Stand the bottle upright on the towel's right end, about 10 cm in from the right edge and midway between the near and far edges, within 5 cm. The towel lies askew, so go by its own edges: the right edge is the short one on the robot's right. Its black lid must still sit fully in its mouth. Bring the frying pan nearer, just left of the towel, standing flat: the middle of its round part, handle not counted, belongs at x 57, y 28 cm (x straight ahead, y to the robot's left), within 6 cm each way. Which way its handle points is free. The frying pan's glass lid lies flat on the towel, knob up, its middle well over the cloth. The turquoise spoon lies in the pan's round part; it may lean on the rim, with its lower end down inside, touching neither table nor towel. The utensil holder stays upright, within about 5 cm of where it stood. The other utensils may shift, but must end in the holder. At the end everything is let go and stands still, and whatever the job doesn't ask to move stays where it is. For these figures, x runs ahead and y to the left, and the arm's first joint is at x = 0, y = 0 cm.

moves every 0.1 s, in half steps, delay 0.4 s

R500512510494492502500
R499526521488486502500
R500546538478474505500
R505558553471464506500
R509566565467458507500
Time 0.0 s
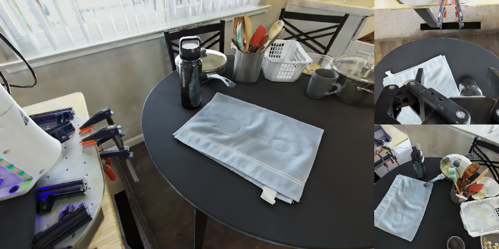C544 R481501375484594471449517584089e406419314

R513566570465458508500
R516566570464458509500
R517562569464458509500
R517560569462458510500
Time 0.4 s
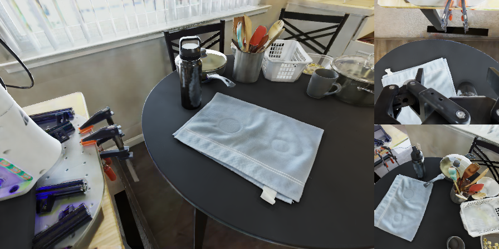C544 R479509381487590459438525574089e413420320

R516558570462458510500
R515558573462458510500
R515560573464458509500
R517560574464460509500
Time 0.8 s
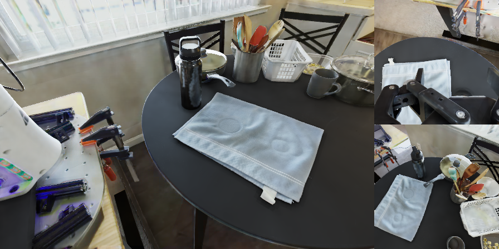C544 R479520389494582444424533556089e424424331

R515560575464460509500
R515560575464460509500
R514560577464460509500
R514560577464460509500
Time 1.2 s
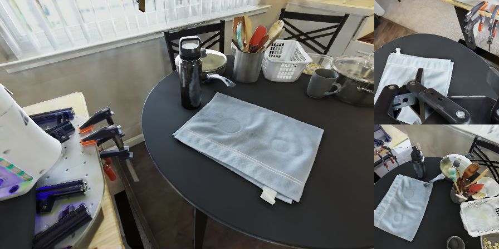C544 R479532399507570429412538529089e435434348

R514560577462460508500
R514562571462462508500
R516564567462462508500
R521564558462462508500
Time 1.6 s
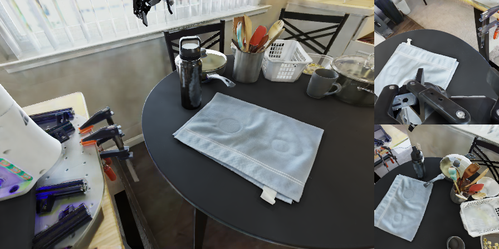C544 R480542409521557421407537502089e439447362

R525564549464462506500
R529564536463462505500
R533562527463462505500
R535562515463462505500
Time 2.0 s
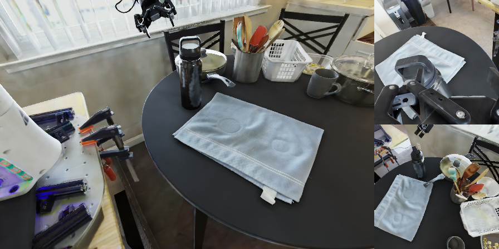C544 R480553417537544418408531476089e439461374

R539562507463462505500
R541560500465462505500
R540556496471464506500
R538546492475468505500
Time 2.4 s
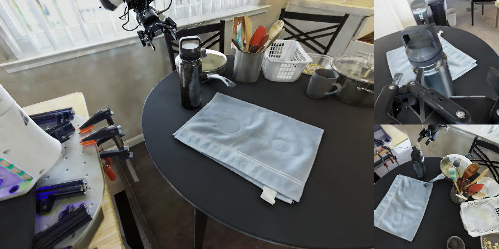C544 R484565421552531421415522452089e436473381

R527526496484478503500
R523516497486482501500
R523512499488482502500
R521512501488482502500
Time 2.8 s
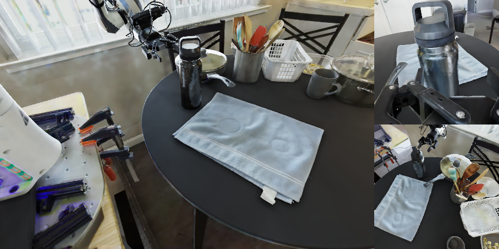C544 R488576419564521426424510436089e436480384

R520512499490484500500
R519512498490484500500
R517510499490486500500
R518510500491486502500
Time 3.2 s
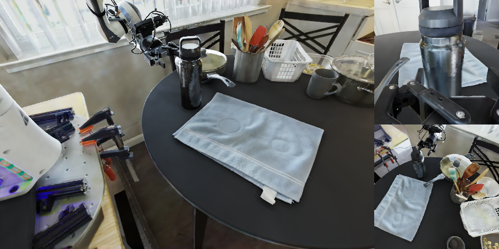C544 R490579418569518430428505431089e436482385

R517510502493486501500
R515506503494488499500
R511500504494492499500
R511496507497494500500
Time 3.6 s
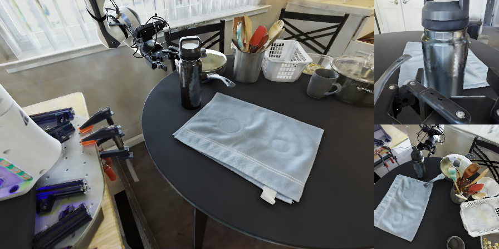C544 R492582416572516433432502427089e436482385

R509494508497494500500
R509494508499494498500
R509494508499494498500
R508494506
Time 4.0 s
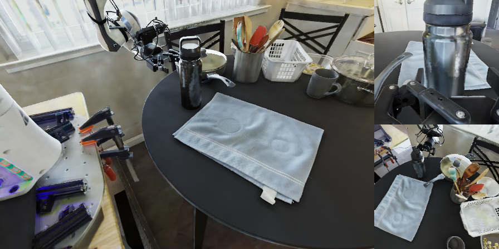C544 R492583416574515434433500425089e436483385

R505496503
R501496502
hold
hold
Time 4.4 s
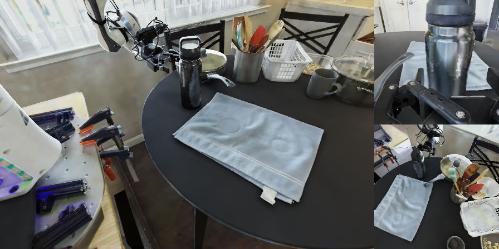C544 R493583417575514435435500424089e436483385

hold
hold
hold
hold
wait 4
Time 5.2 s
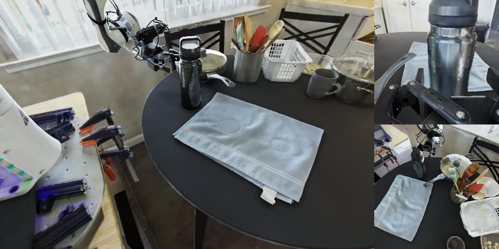C544 R493583417576514436435500424089e435483385

hold
R514502489
R528502477
R541504464
R547506459
R545506461
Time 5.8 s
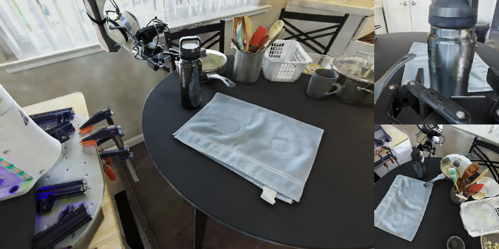C544 R494583417576514436436500423089e436482385

R531504472
R522504477
R516502482
R514502486
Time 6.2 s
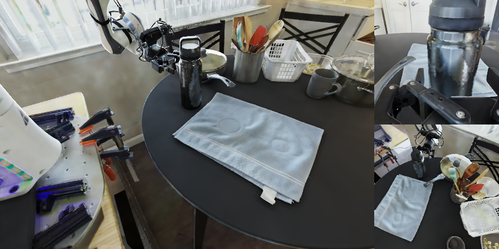C544 R499583413576513436435499424089e437481384

R514504486
R514504486
R516504485
R516506485
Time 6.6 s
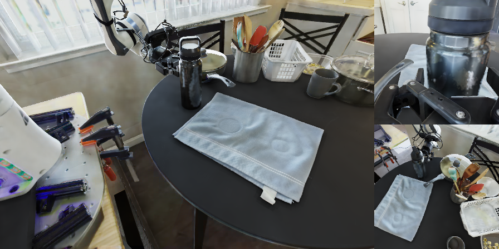C544 R503584409576513436435498424089e440479382

R514504489
R508504494
R503502497
hold
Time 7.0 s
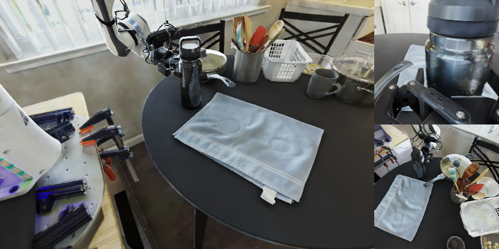C544 R506584407576513436436498424089e441479382

hold
hold
hold
hold
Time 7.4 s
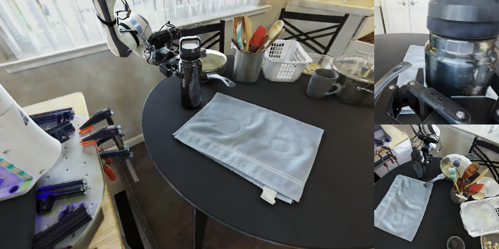C544 R507584406576513436436497424089e441478381

hold
hold
hold
hold
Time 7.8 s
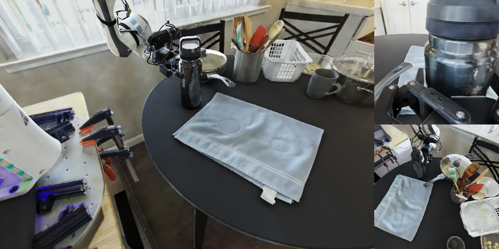C544 R507584406576513436436500424089e442478381

hold
hold
R500500500498500501460
R500500500498500501460
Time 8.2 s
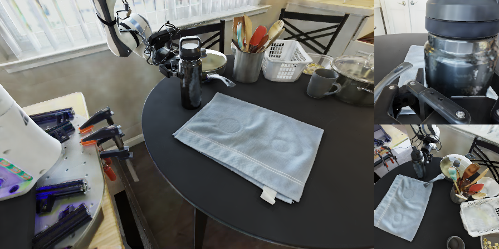C544 R507584406576514436435500424089e442478381

R500500500498500501460
R500500500498500501460
R500500500498500501460
R500500500498500501460
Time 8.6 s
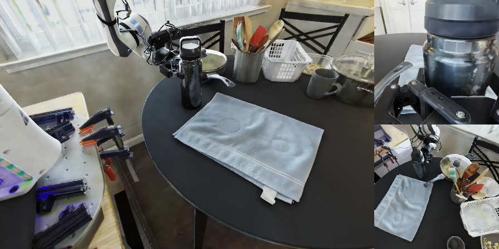C544 R507584406576514436435500424085e442478381

hold
hold
hold
hold
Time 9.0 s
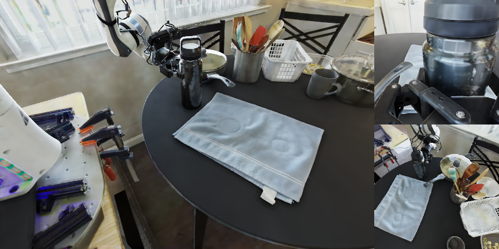C544 R507584406576514436436500424085e442477381

R500496500
R500494500
R500484500
R500476500
R499452498
R502428499
R502432499
R500444497
R499462496
R496474493
R498482494
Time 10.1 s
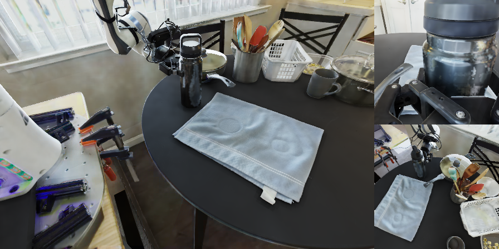C544 R507580406576515437436499423085e442475380

R497482497
R499482498
R499482498
R497486497
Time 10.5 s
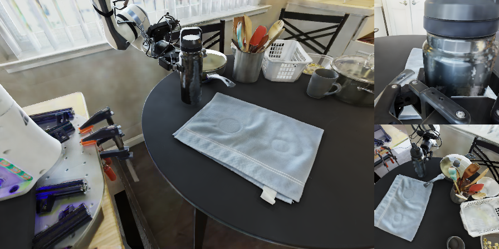C544 R507578406576515437436499423085e442472379

R496492495
R496496495
hold
hold
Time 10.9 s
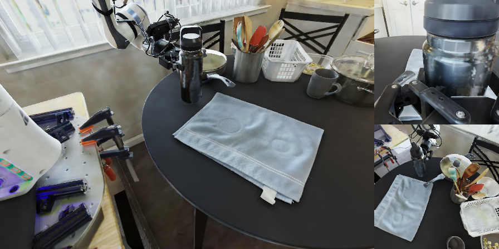C544 R507576406576515437436500423085e442471379

hold
hold
hold
R520500484500502497490
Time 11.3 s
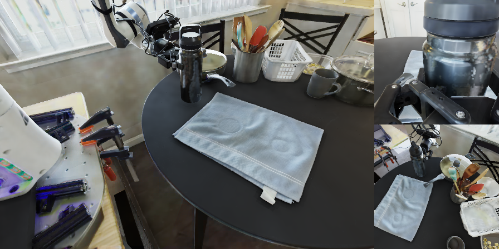C544 R507575406575514436435499424085e442471378

R542500463500506497490
R561502445502508499490
R575504434503510500490
R580506430504510502490
R562506449505506503490
R562506452505504503490
R561506455505502503490
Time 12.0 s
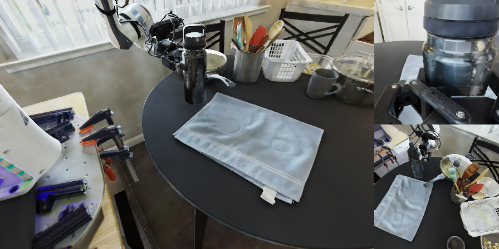C544 R513574399573511433432499426085e444470377

R570504450503502503490
R561506461
R566506457503500503490
R570506453503500503490
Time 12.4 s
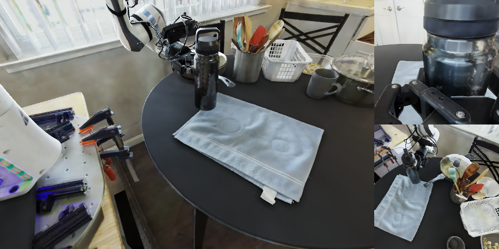C544 R522574390568512428427500431085e448470374

R576506448504502502490
R565506460
R568506457504500502490
R571506457503500503490
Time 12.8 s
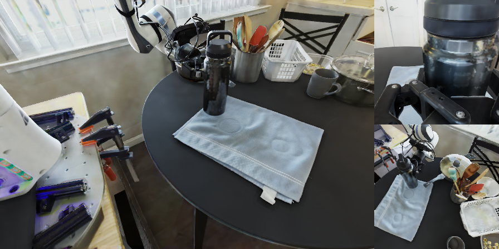C544 R529574383565512425425500434085e452469372

R579506451503502503490
R568506463
R572508462504500502490
R576508461504500502490
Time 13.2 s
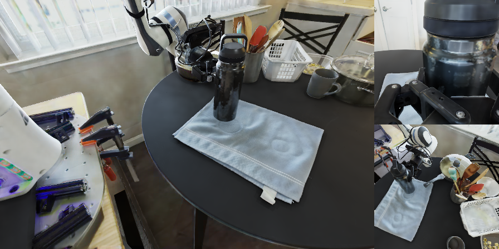C544 R538574373561512422422500438085e456469369

R584508455504502502490
R573510466
R576512464501500502490
R579516461501502502490
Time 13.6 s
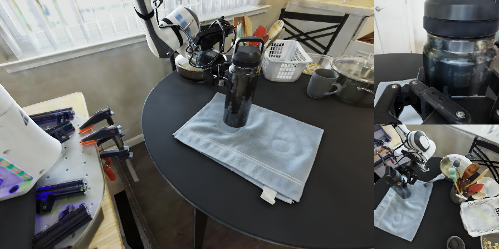C544 R546574365558513420419500441085e460469365

R587518455501502502490
R576522466
R579524461501500502490
R582526459500502500490
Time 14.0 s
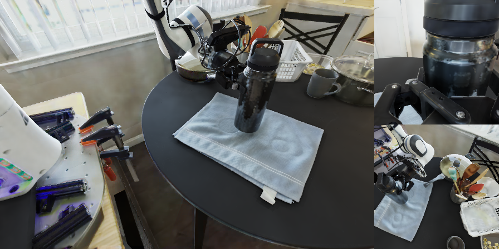C544 R554572357555513417417500445085e463469362

R587526458500502500490
R579526464
R569542474502498499490
R555552486
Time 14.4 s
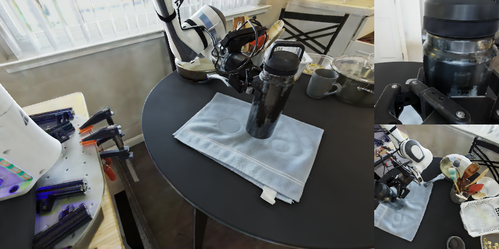C544 R563572349551514415414499448085e467471359

R547558495500496500490
R543556499
R541552500
R538546500
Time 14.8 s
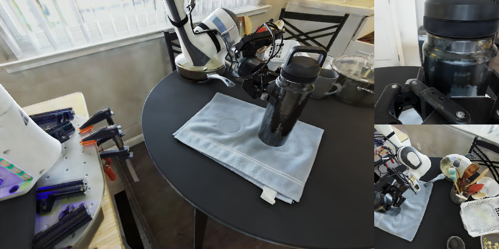C544 R570573343548514413413500451085e470475357

R537542498
R537540498
R537538495500496500490
R536536497
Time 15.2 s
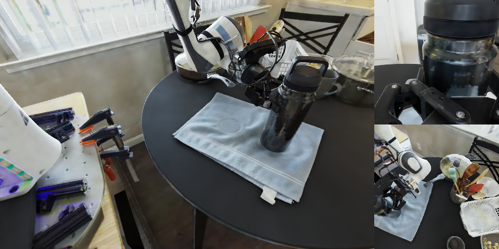C544 R572578342548514413412500452085e472479357

R534532498
R531528500
R527526501
R525524503
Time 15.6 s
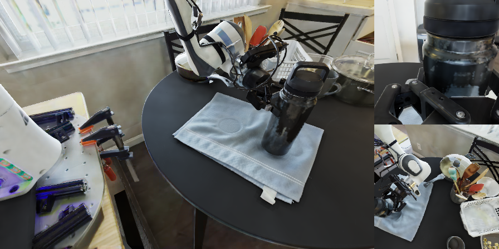C544 R573581341547514413412500452085e473482357

R524522501
R524522501
R521520501
R516516500
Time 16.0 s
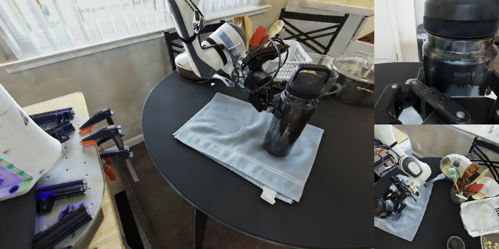C544 R574581341547514413412500453085e473484357

R508510501
R503506503
R498506504
R497506503
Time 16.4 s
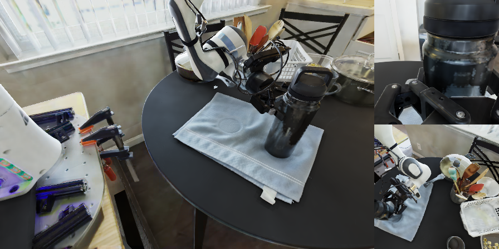C544 R576583341549513414413499451085e474485357

R496506501
R494506502
R494506502
R496506501
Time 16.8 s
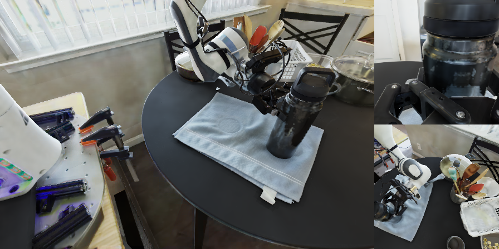C544 R577584341549513414413499450085e474486357

R496506501
R496506501
R496506501
R496506501503500500514
R496506501
R496506501
R496502501
R499496496
R501492492
R501492492
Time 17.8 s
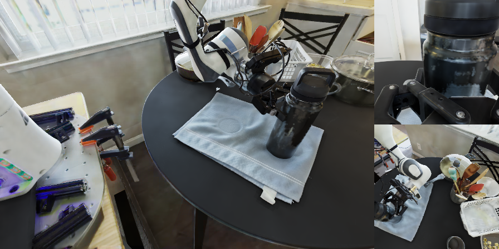C544 R577585342549514414413499450089e475487357

R502492493
R501492494
R500494497
R494492508
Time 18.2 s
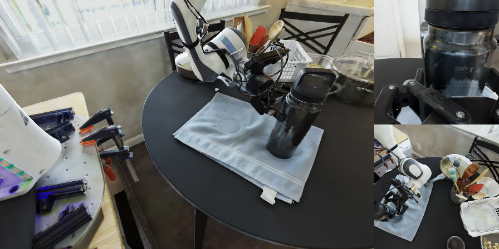C544 R577585342549515414413499450089e475487357

R490492519
R474488544
R461484566
R446480583503502500500
